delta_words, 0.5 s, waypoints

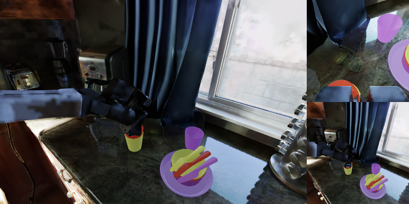R -52 385 453, 58 67 46, 55 10 -83, 2. Camera 490, 1 47 88, 100 -2 0

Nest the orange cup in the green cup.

R right 4 away 3 tipaway 3 cw 1 tipright 2 close 2
